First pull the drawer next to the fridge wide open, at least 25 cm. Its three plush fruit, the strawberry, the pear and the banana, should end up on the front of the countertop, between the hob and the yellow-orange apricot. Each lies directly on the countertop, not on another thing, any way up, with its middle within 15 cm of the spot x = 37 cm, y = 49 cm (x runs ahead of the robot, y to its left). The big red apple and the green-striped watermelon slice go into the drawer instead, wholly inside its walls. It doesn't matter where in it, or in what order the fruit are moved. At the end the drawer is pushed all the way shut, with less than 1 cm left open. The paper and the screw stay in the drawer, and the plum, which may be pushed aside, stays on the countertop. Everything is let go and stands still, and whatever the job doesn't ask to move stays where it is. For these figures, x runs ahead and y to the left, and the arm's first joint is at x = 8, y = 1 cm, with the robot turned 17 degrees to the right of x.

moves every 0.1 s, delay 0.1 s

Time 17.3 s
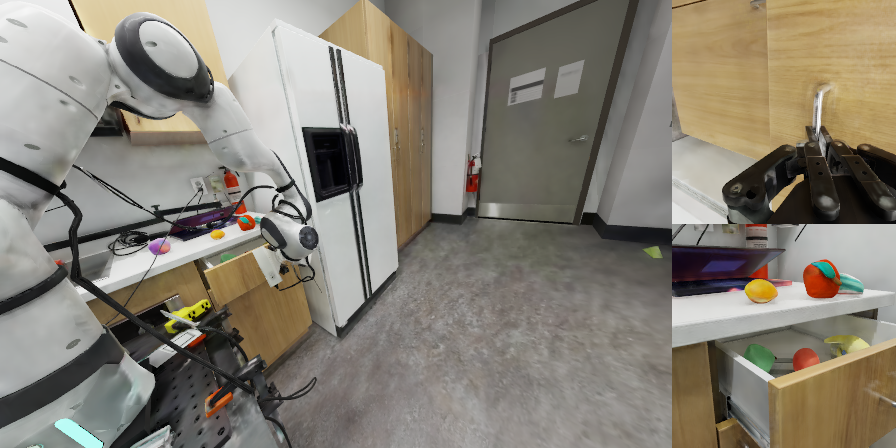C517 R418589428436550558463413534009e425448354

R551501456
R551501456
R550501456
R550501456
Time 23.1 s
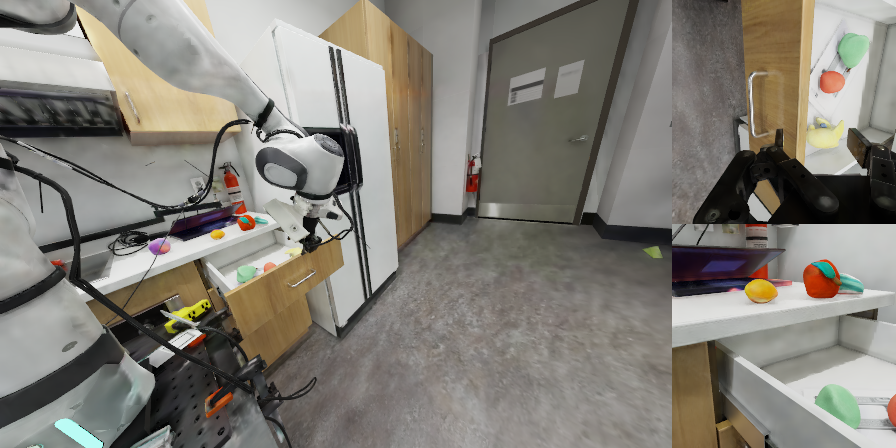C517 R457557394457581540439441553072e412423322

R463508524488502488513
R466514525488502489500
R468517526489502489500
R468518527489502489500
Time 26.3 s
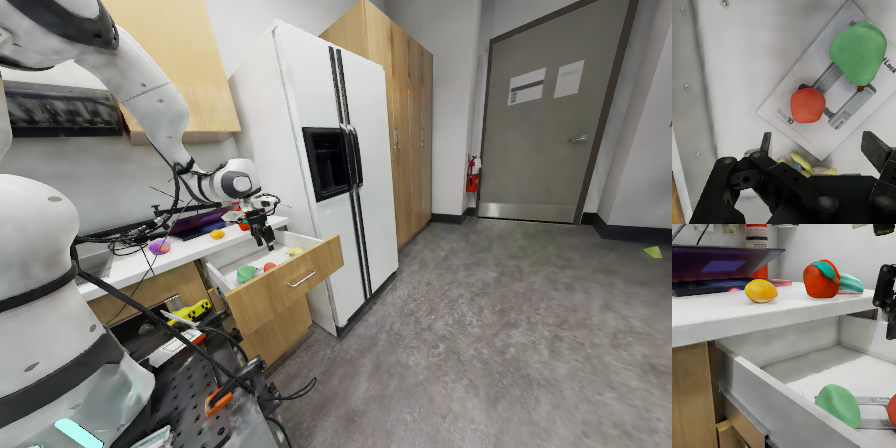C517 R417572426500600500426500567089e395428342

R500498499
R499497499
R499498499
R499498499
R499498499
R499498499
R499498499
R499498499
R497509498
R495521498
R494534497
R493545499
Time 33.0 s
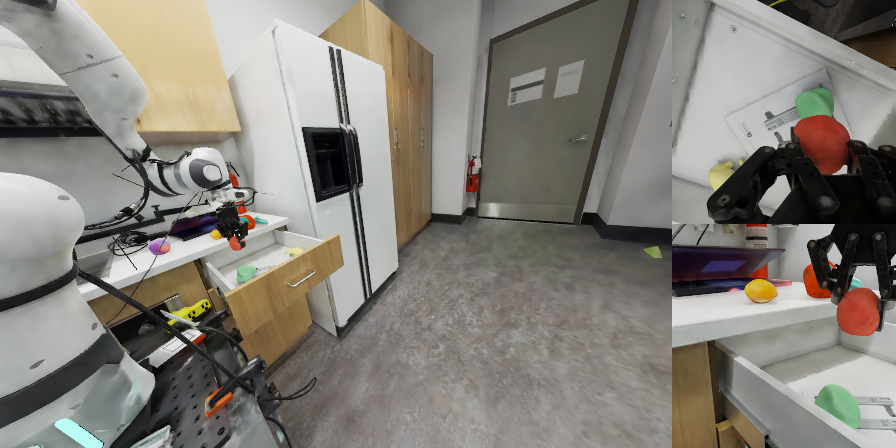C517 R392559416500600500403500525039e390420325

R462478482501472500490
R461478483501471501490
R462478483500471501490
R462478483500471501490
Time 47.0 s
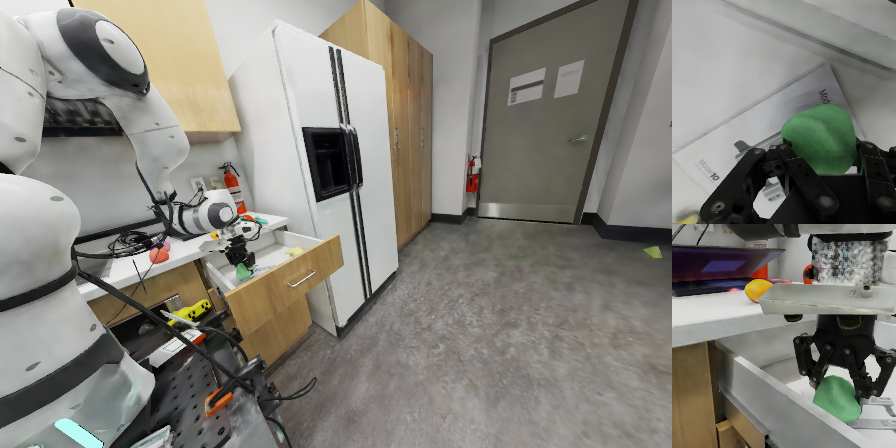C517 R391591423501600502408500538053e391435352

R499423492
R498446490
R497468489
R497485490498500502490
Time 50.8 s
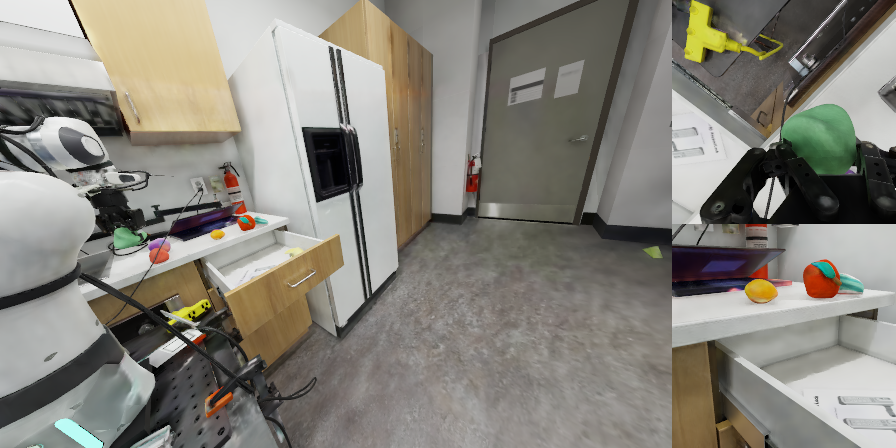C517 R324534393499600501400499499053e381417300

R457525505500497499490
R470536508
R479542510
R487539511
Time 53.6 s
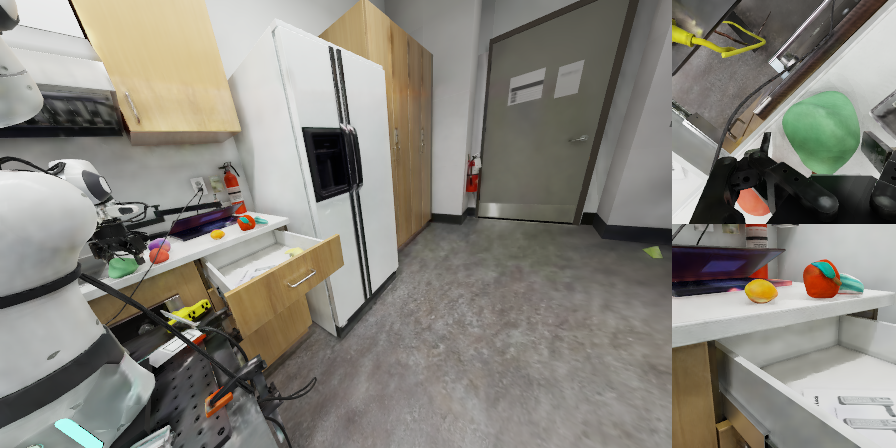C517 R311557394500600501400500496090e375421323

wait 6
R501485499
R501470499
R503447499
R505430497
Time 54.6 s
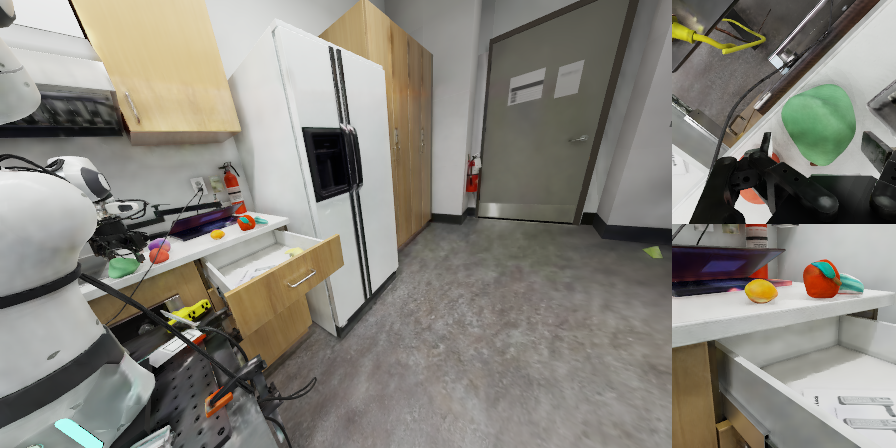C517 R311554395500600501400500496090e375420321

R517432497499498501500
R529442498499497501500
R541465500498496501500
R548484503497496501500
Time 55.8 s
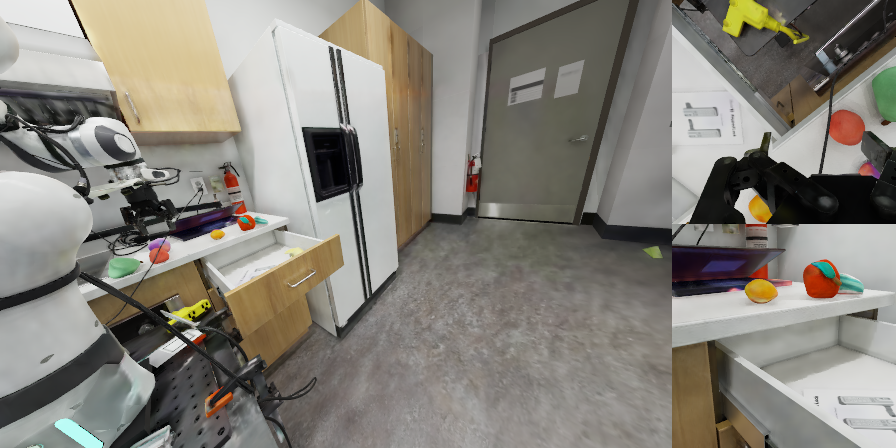C517 R344535403502600499401502489090e383417303

R543512516501495502500
R542513518501495502500
R541516521501495502500
R541518524501495501500
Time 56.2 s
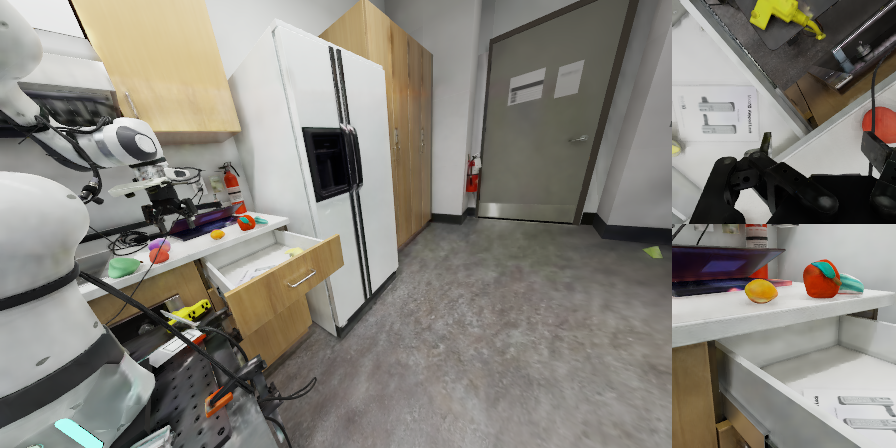C517 R357536407500600499401500485090e385417304

R542521526501495501500
R541521528501495500500
R540520530501494500500
R540520532500494500500
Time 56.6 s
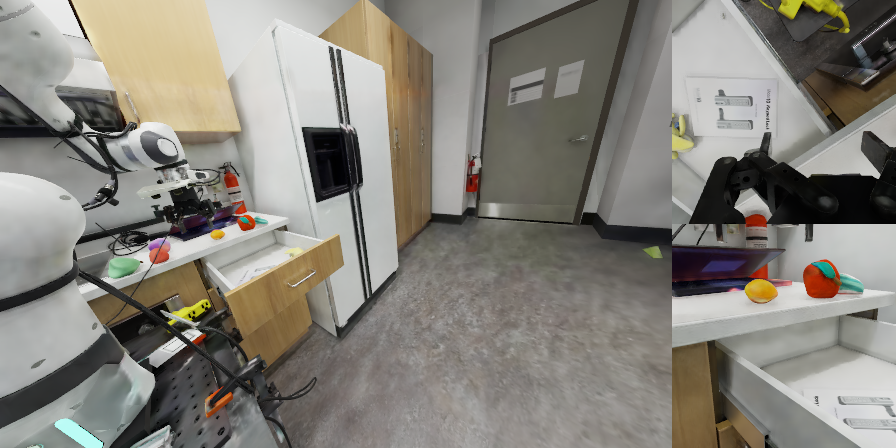C517 R371541413500600500402500482090e386417310

R540520532500494501500
R540520533500495501500
R540520533501495501500
R540520533501495500500
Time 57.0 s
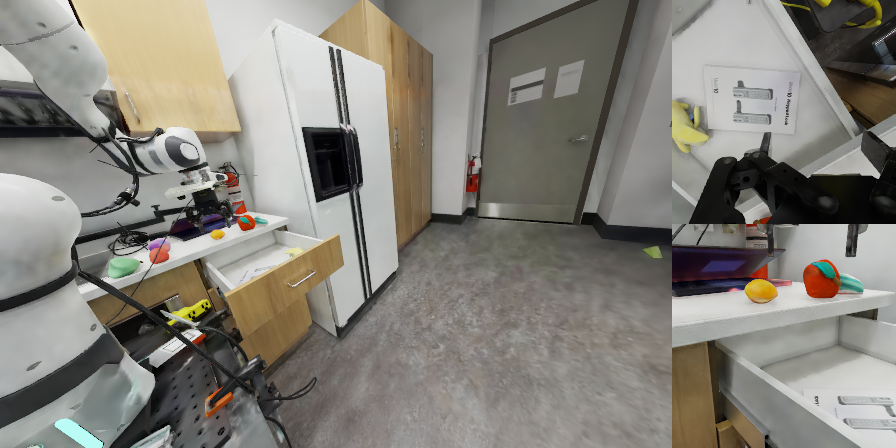C517 R381544419500600500402500479090e388418317

R540520533501494500500
R541521533500494500500
R541521533500494501500
R542521533501494501500
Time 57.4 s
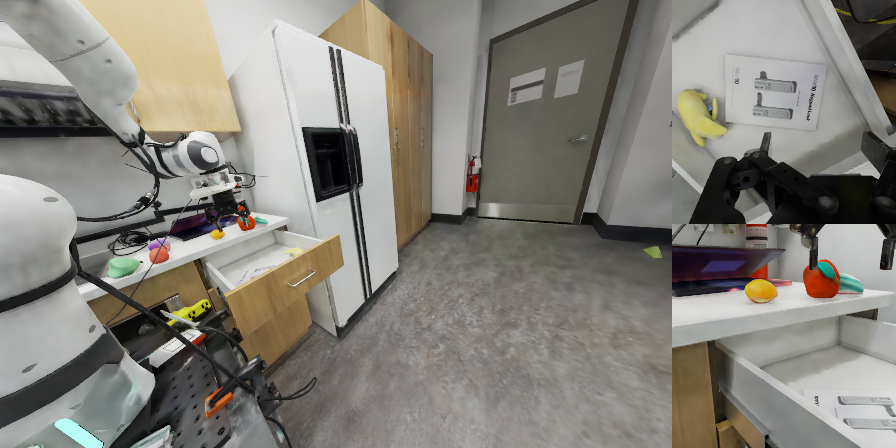C517 R393548427500600499403500475090e390420325

R542521533501495501500
R541522533501495501500
R540522533501495501500
R540522534501494501500
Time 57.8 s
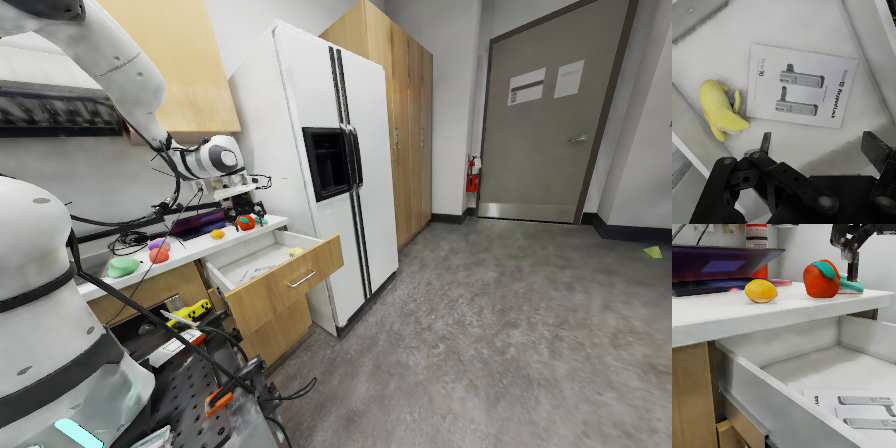C517 R407553435500600499404500471090e394424335

R541522534501494501500
R541522534501495501500
R541522533501495501500
R540522532500495501500
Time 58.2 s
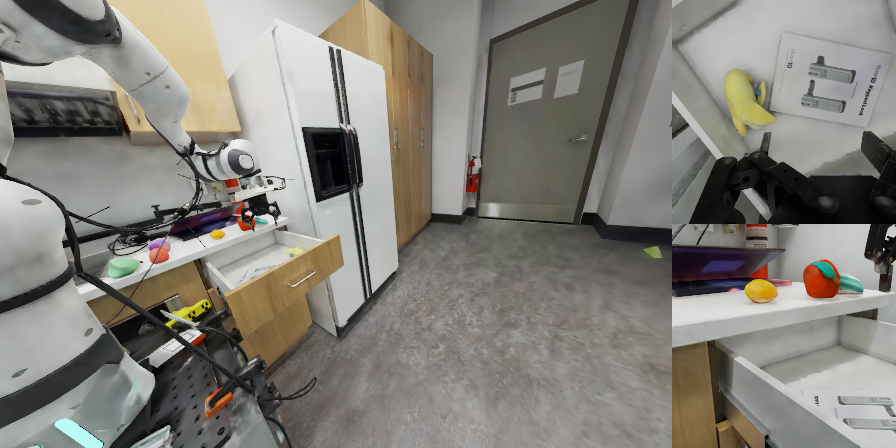C517 R419557442501600500405501468090e398429343

R529518525500496501500
R525517522500496501500
R522516519499496501500
R521514517499496501500
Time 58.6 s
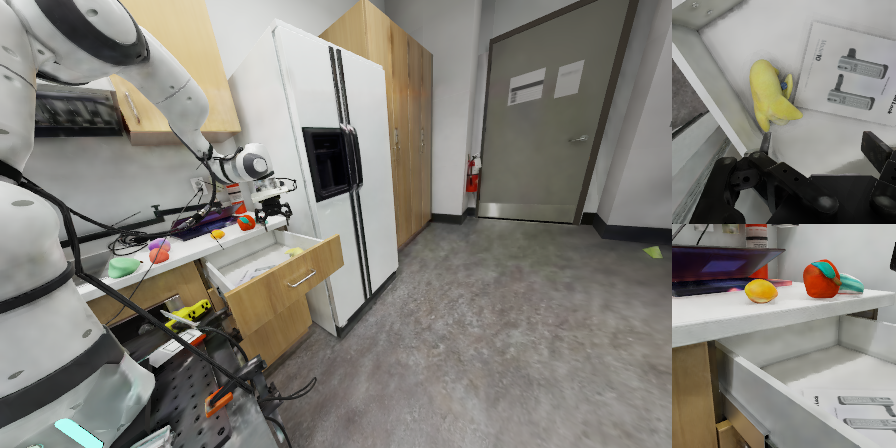C517 R428560448501600501406501465090e402434349

R519513514499496502500
R514515510499497502500
R510516507499498502500
R506517505499498502500
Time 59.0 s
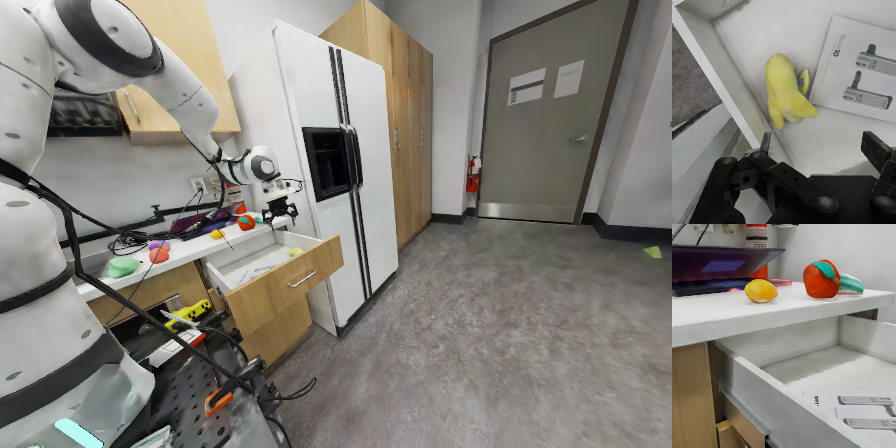C517 R432562451501600501407502464090e404436352

R504516504499498502500
R504516505
R505516505
R506516505
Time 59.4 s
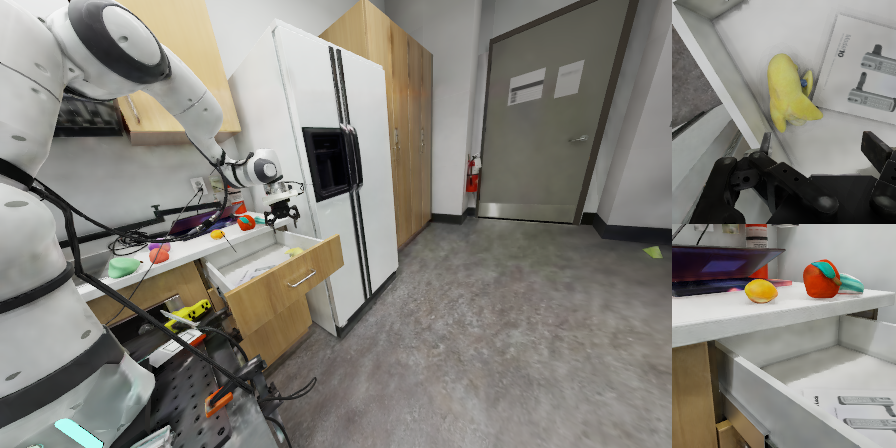C517 R433565452501600500407501463090e405438354

R505513505
R504510504
R503508504
R502507504
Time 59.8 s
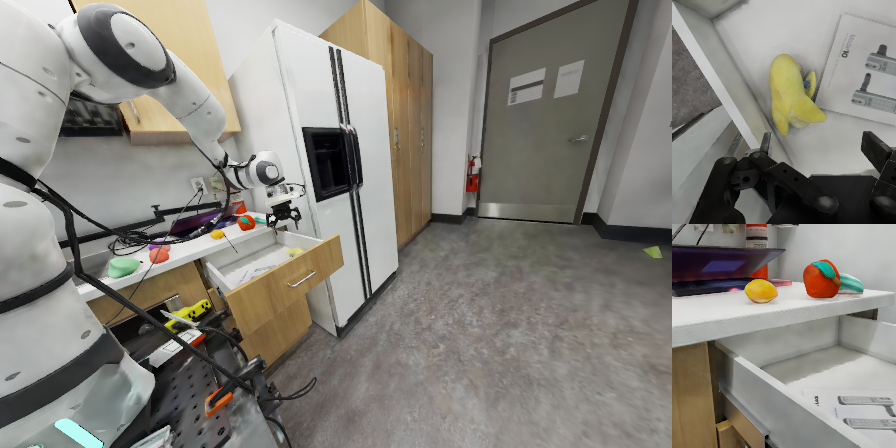C517 R434567452501600500407501463090e405440355

R502507503
R501507503
R501506503
R500505503
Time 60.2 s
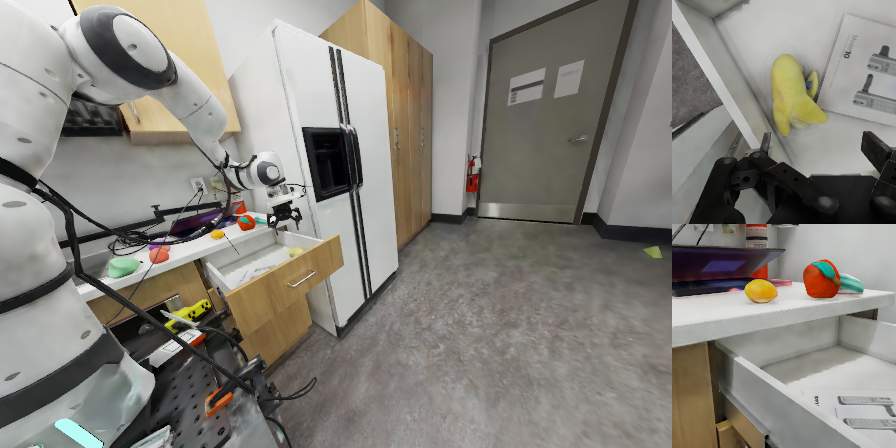C517 R435568452501600499407500462090e406440355

R498502503
R498501503
R498499502
R498499501
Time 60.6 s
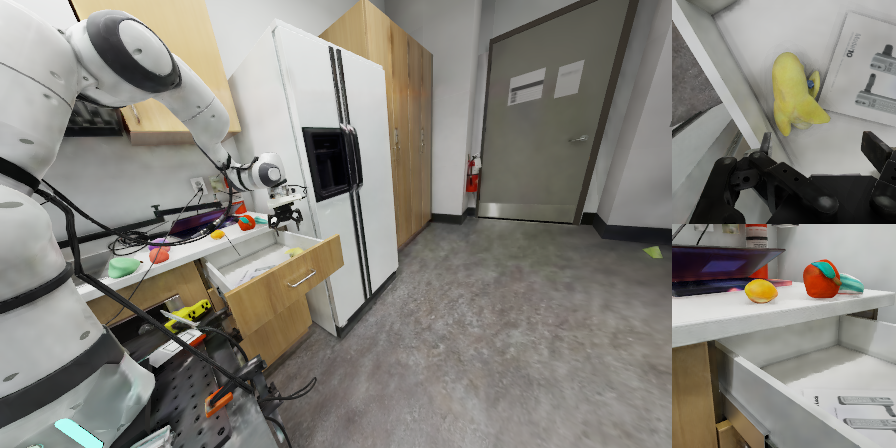C517 R435569453500600500408500462090e407441356

hold
hold
hold
hold
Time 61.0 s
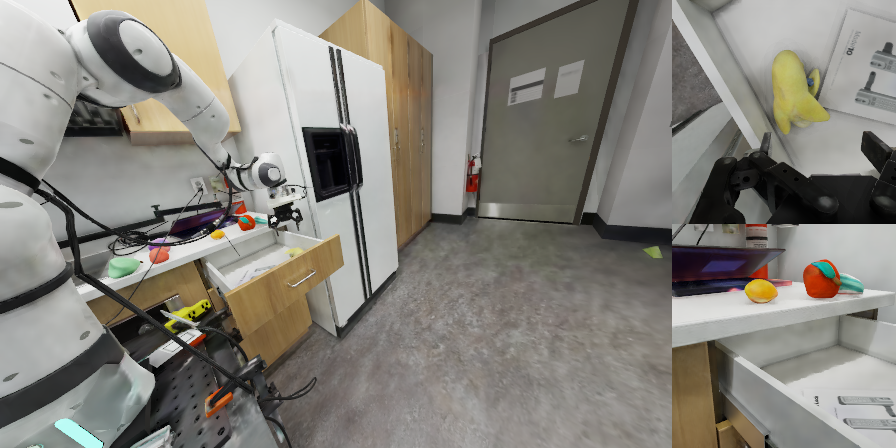C517 R434569453500600500407500462090e407441356

hold
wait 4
R505506495503496494500
R510513491506493488500
R515519484508490483500
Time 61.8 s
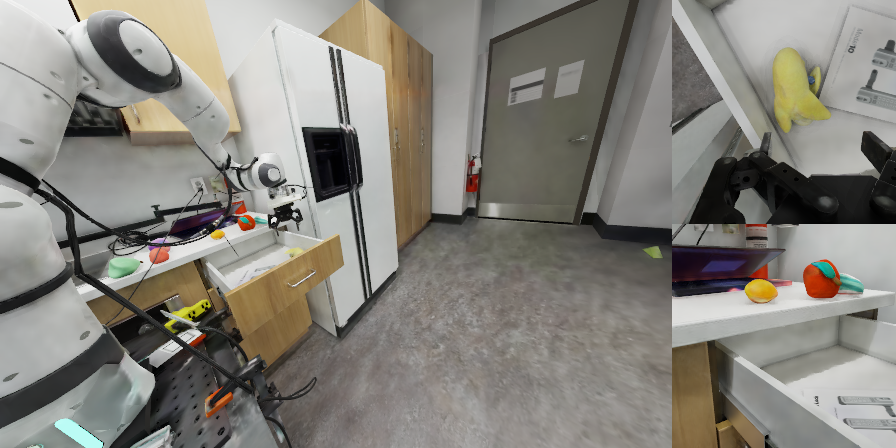C517 R436570454502600504408503460090e406441356

R517521479508489479500
R514521478509490478500
R512520480509490478500
R507525484507493485500
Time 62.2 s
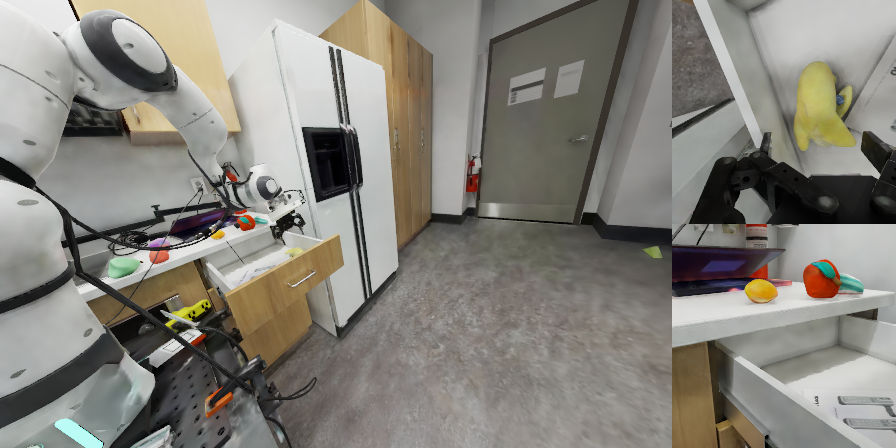C517 R441578451519597513415523452090e403441357

R505532489504496491500
R504536495502499496500
R506537500501500497500
R505531502
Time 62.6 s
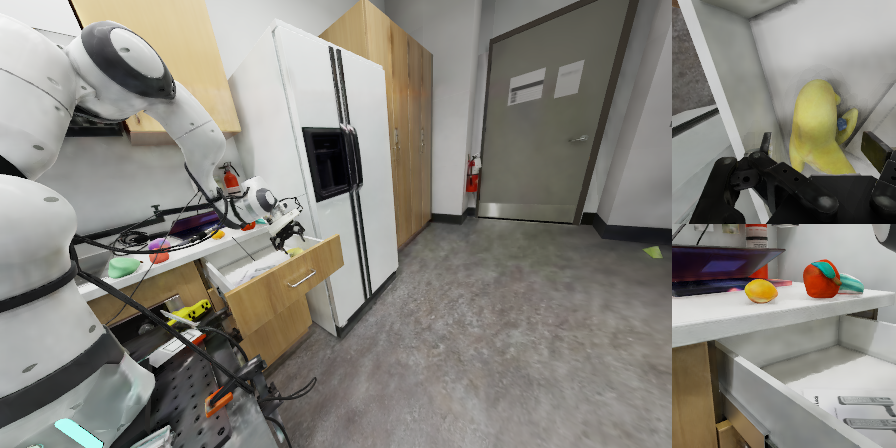C517 R442588446526595518420532450090e399445361

R504524505500500497500
R503514507500500497500
R503506507500500497500
R502502507501500497500
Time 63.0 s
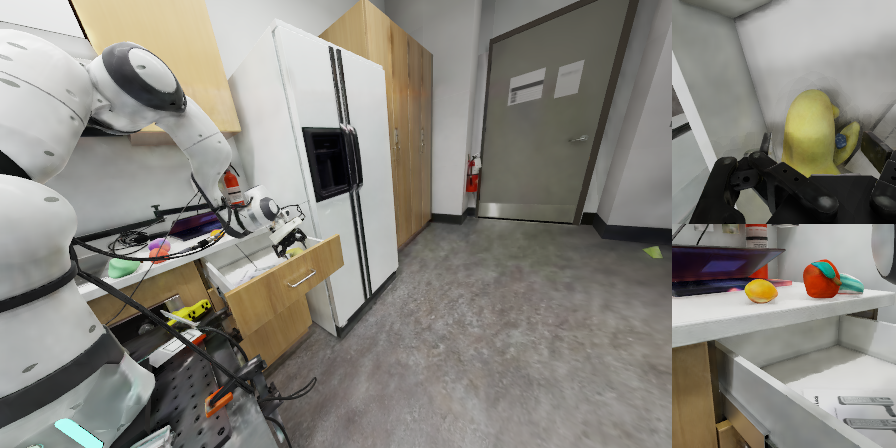C517 R442593446526595518420532450090e400448364

R502500506
R502500504500500497460
R502501504500500497460
R502501503500500498460
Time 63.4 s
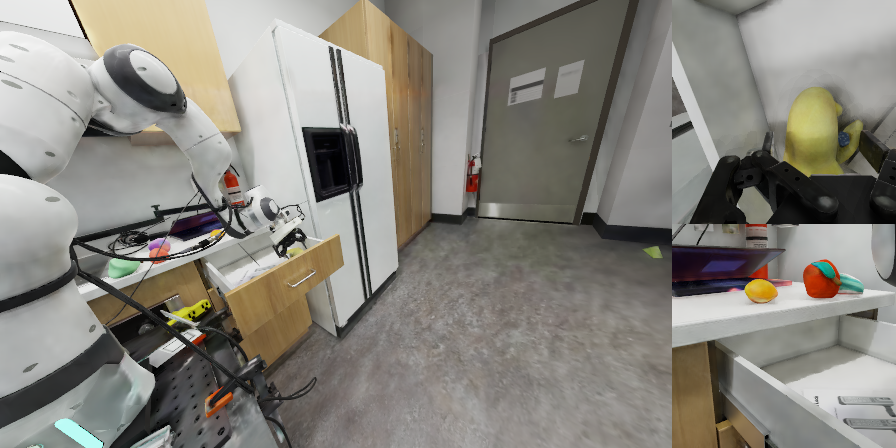C517 R443593447527594518420533450081e399449365

R502502502500500499460
R501501501500500499460
R500503499499500500460
R499503498499500500460
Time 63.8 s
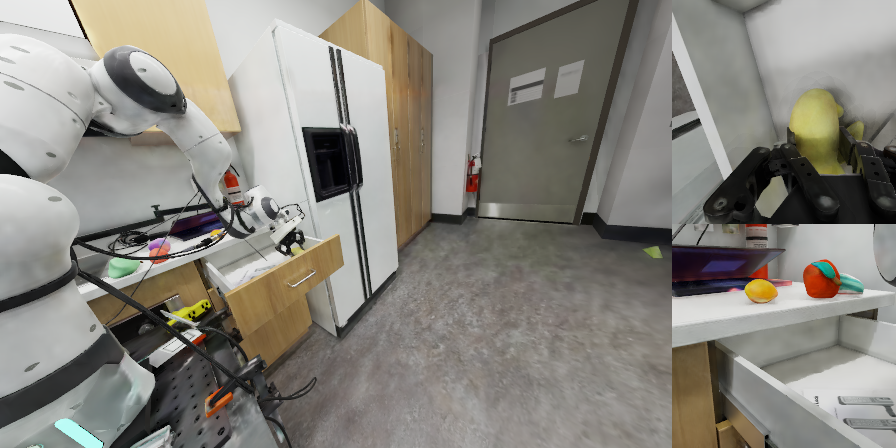C517 R443593448529594519421534450044e399449365

R499502498499500500460
R499502498499500500460
R499502498499500500460
R499502498
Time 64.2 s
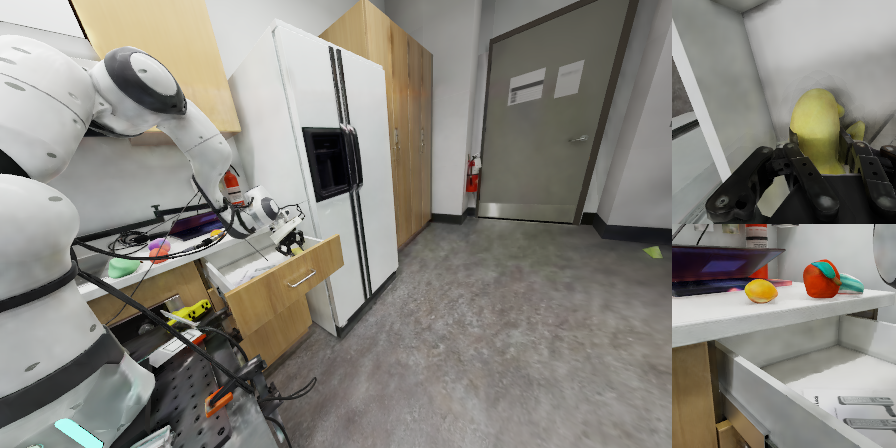C517 R443593448529594519421534450042e398449365

R499501498
R499501498
R499501498
R497488496
R494474493
R491453489
R488433485
R488425482
R489425480
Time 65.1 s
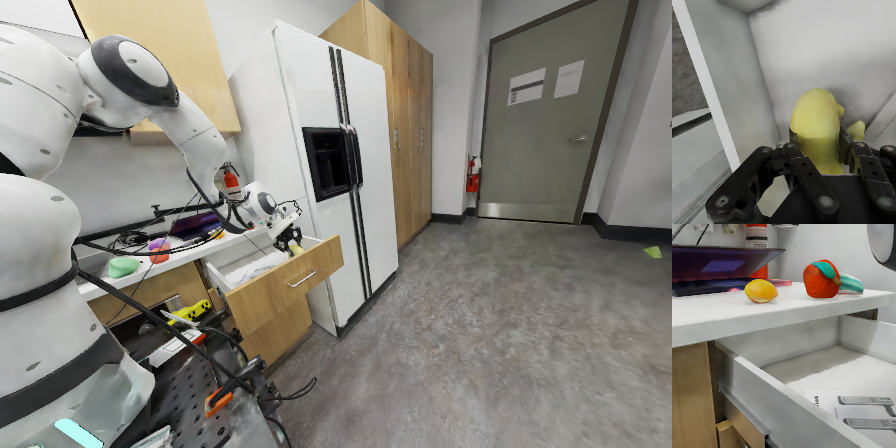C517 R441586448529594518421534449042e397445362

R492444480
R495464482
R497479486
R499487489
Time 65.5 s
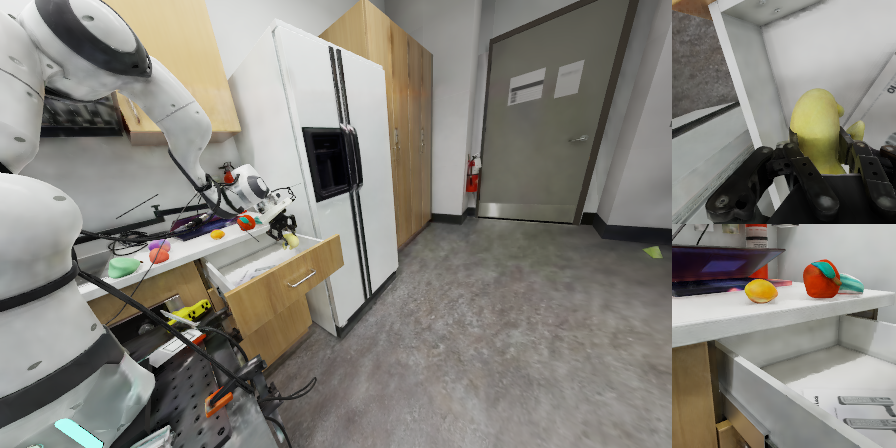C517 R439573445529594518420534450042e396436353

R499489492
R500487494
R500487495
R501489496
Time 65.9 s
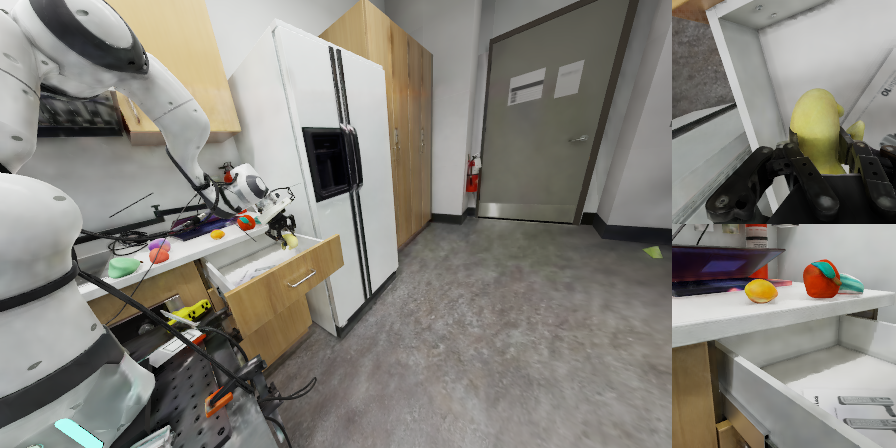C517 R439572444529594518420534450042e396435351

R501493497
R501497498
hold
R501503501
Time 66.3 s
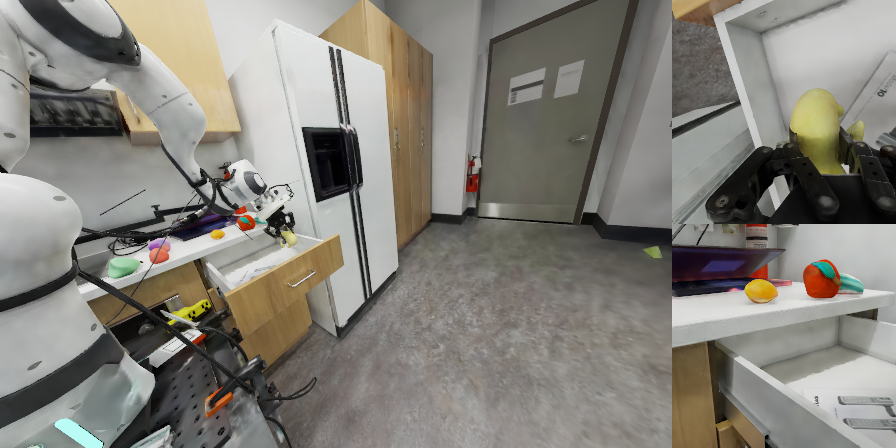C517 R439569443529594518421534449042e396433349

R501503501
R501503502
R501502502
R501502502
R501502502
R501502502
R501502502
R500502503
R500502503
R500501503
R500501503
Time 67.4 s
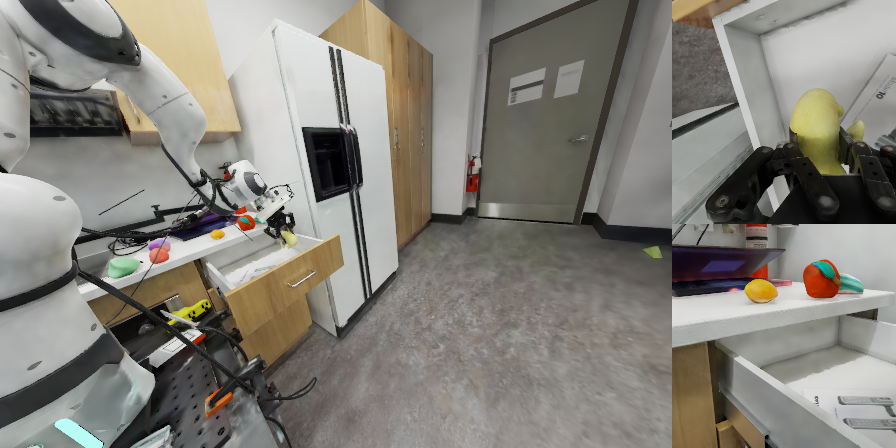C517 R439570442529594518421534449042e396433349

R500500503
R500500503
R500500502
hold
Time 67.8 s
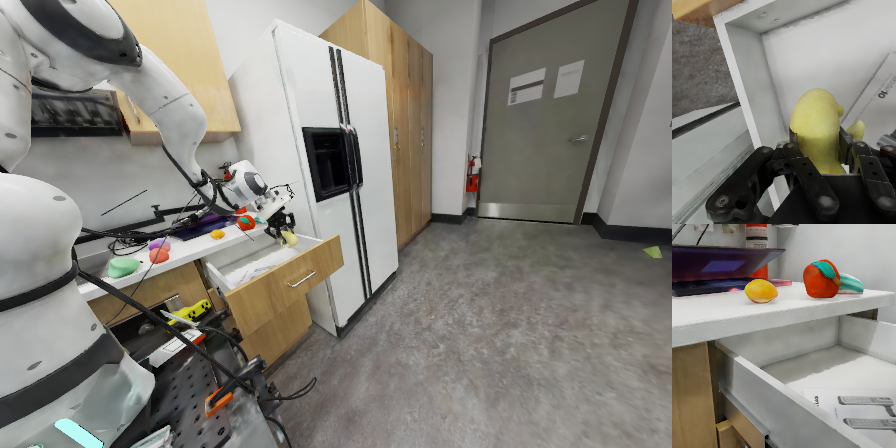C517 R439570443529594518421534449042e396433349

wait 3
R489495494
R478490489501499501490
R467484482
R459478476501498500490
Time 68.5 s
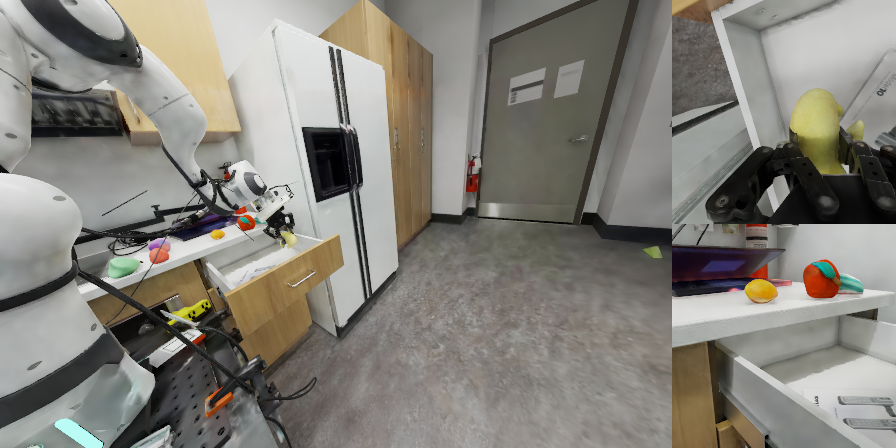C517 R437570443529594518421534449042e396433349

R455474471
R456472467
R458472464500500500490
R459472462499500500490
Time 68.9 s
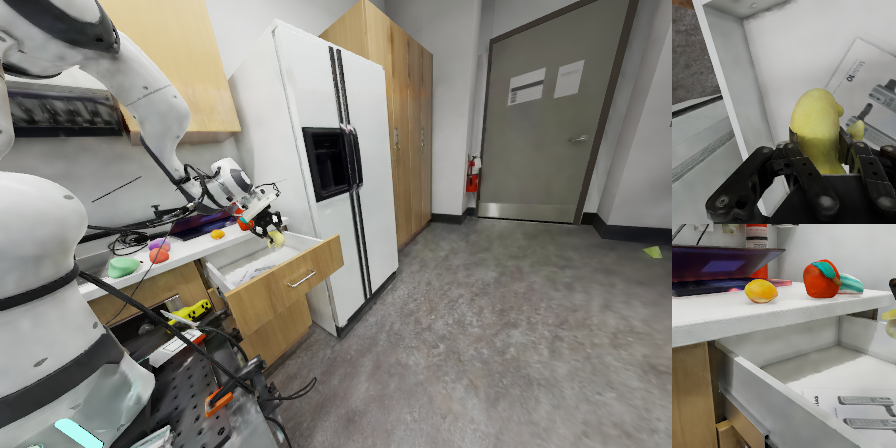C517 R425565440528594520423534447042e393428343

R460472462499499500490
R460473462
R460473463
R459474463500500500490
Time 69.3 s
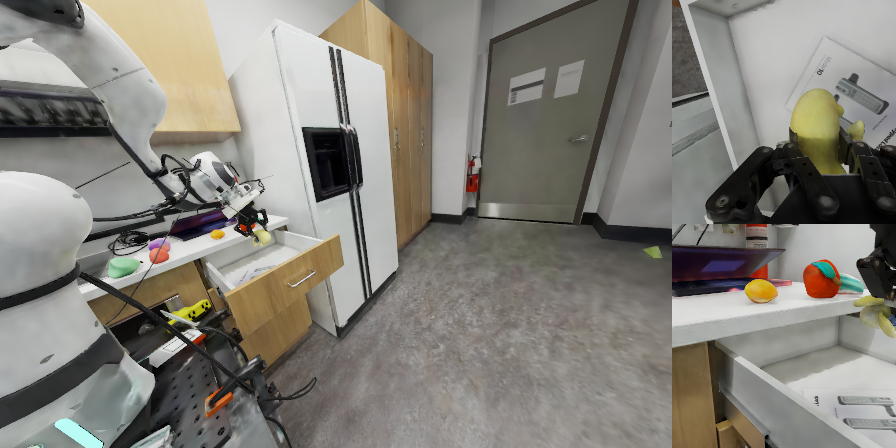C517 R412558433527594520424534445042e391423332

R459474464500499500490
R459474464
R460474464500499500490
R460475464
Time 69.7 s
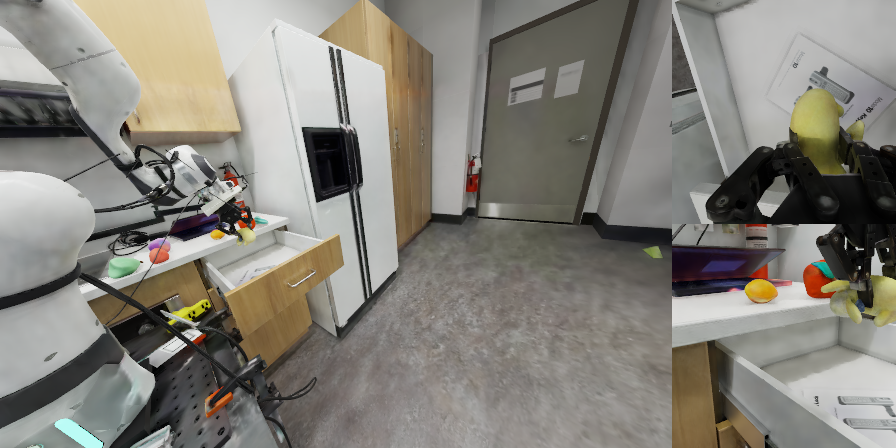C517 R401553427526594521425534443042e390420323

R461475464500499499490
R461476464
R462476464
R462477464500500500490
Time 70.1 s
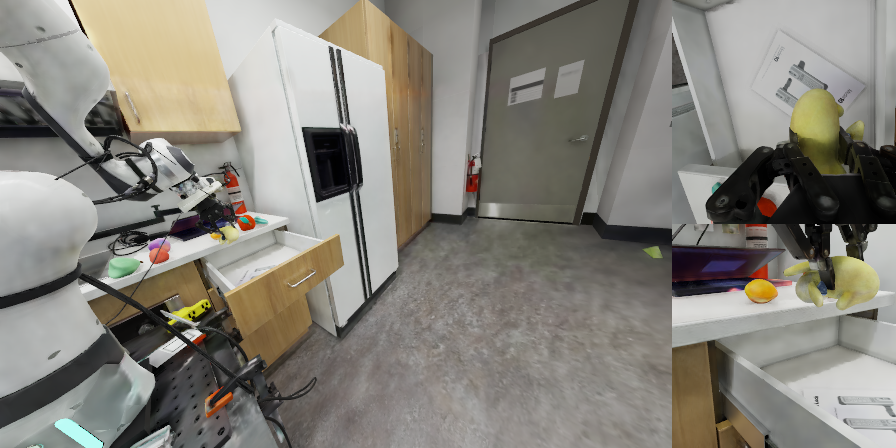C517 R389547421527594522427534441042e390417314

R462477464
R461478464499500501490
R461478464
R460478465499500502490
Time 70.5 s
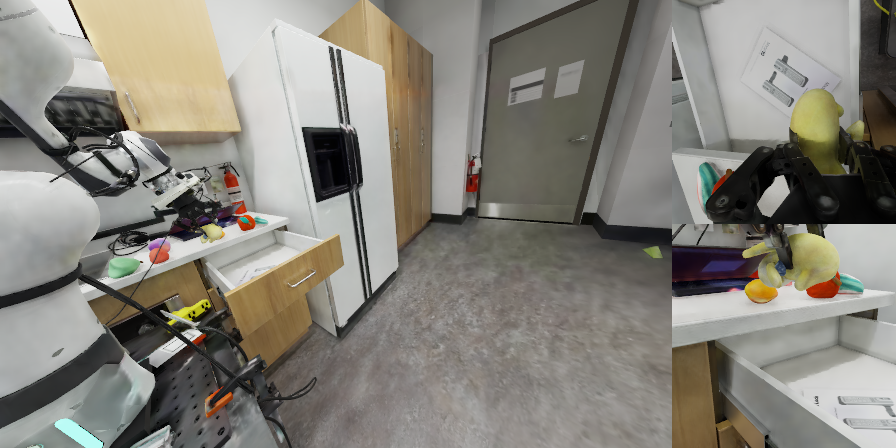C517 R377541415527594523428535440042e390416305

R461479465
R462479465499500501490
R462480465
R462480465499500501490
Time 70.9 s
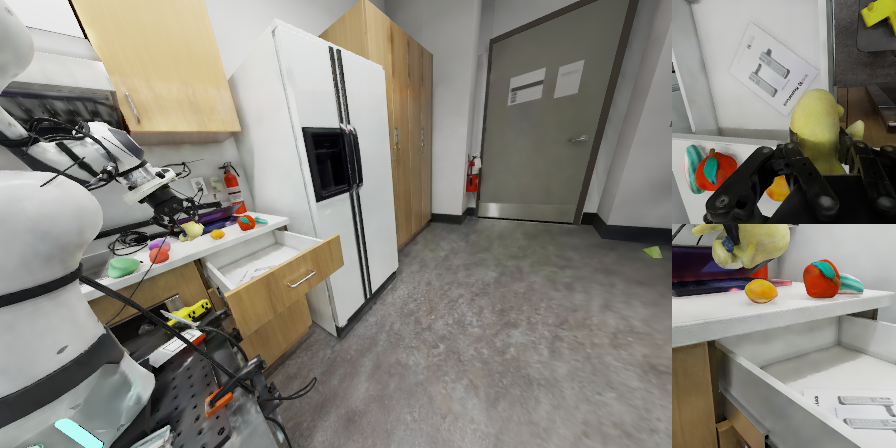C517 R365535409526594523430535438042e390416299

R461481468
R460482471500500501490
R459484475
R457485479499500501490
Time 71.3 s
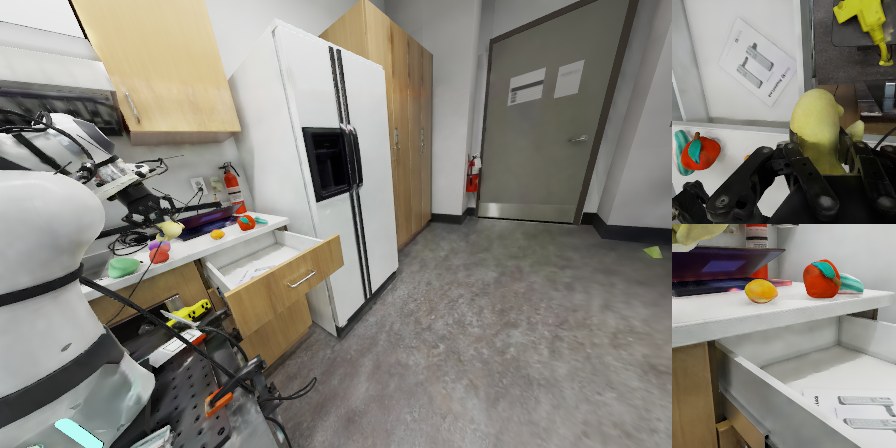C517 R353530402526594524431535436042e391417294

R455488484
R454491488498500501490
R453496494
R452501498497500500490
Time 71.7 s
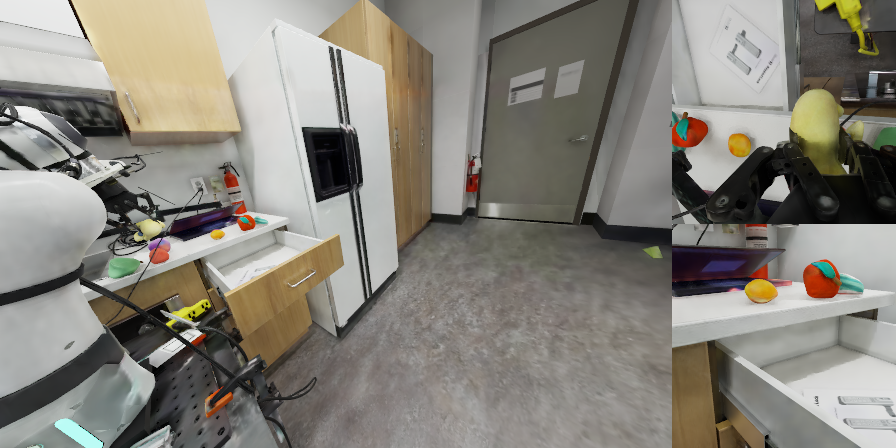C517 R339526399524593526433536435042e389417294

R451506503
R451509507497501500490
R452512510497501500490
R453514513
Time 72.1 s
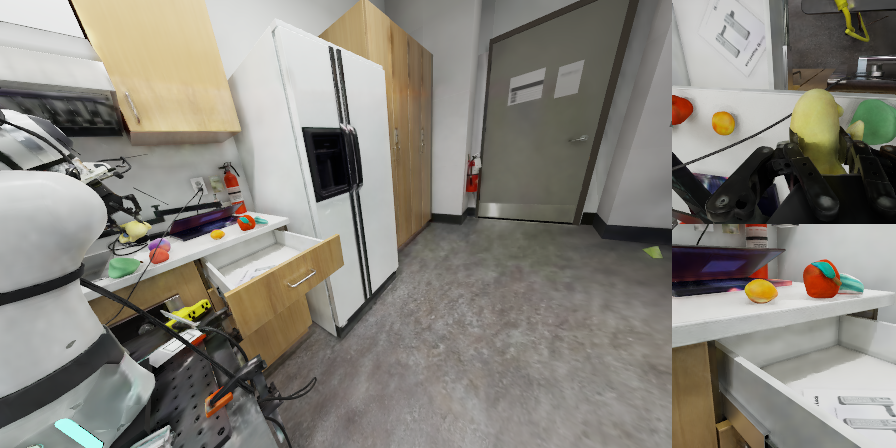C517 R326526400523594527434535433042e384417301

R455515516498501499490
R455515518498500499490
R456514520
R457514521499500497490
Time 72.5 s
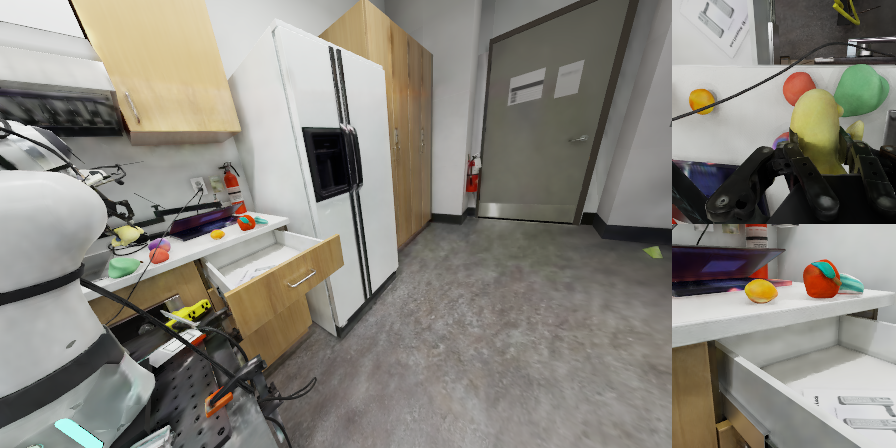C517 R312530405521594525435533432042e377418312

R457515522
R457516522500500497490
R465525518
R474531513
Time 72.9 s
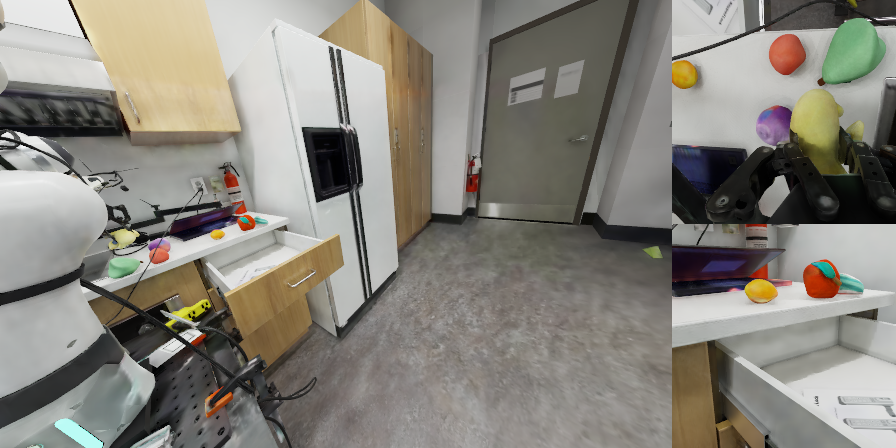C517 R299534412520595525436532430042e369422324

R485529508
R491527504
R494523503
R495520502
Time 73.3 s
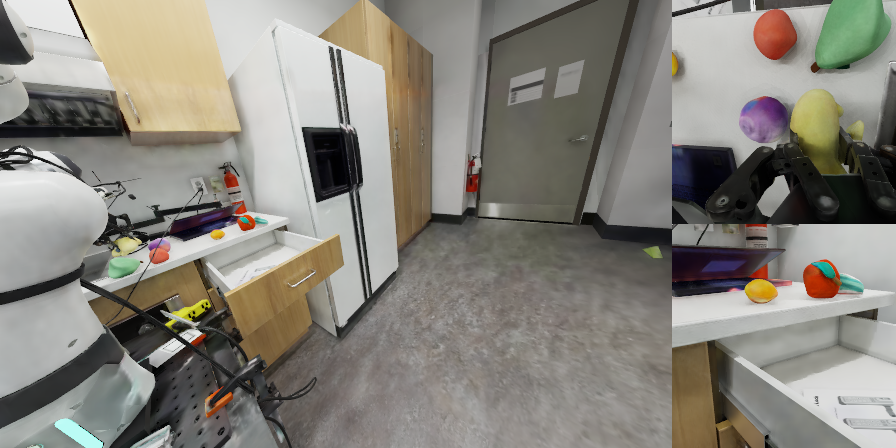C517 R296542413523595523436532430042e365426330

R495517501
R496515501
R496513501
R496512501
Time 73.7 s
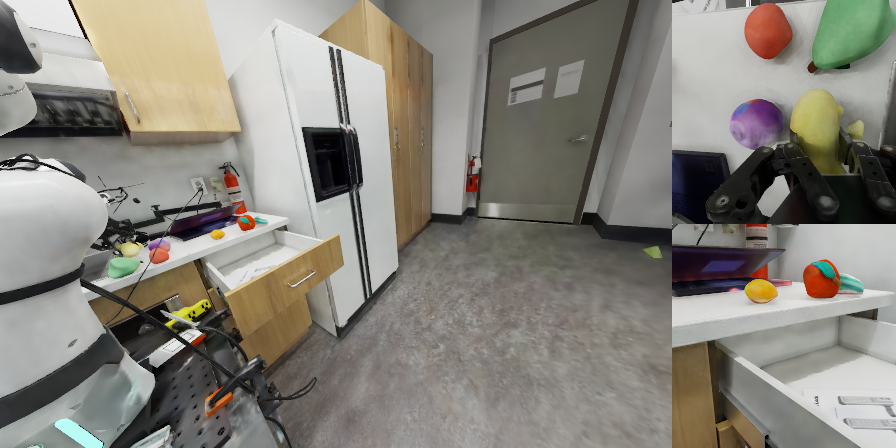C517 R296547413523595523436533430042e363428333

R497512501
R497512501
R498510501
R498507501
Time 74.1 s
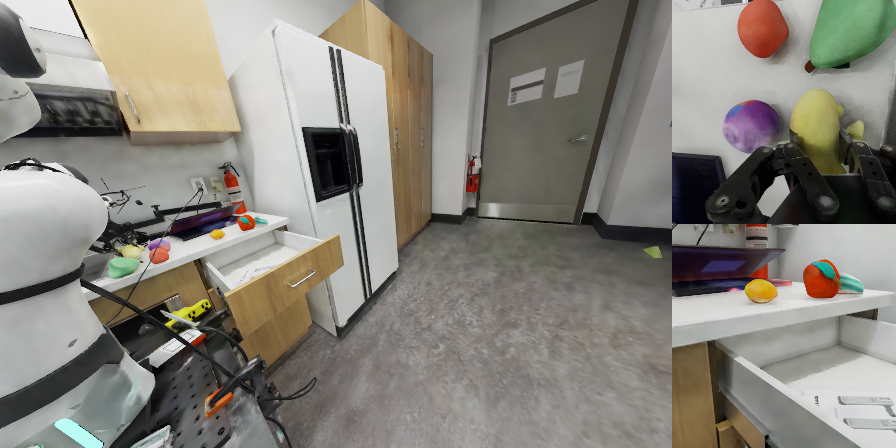C517 R295550413523595523436533430041e363429334

R498505501
R498503501503500500534
R499503501503500500534
R499503500502500500534
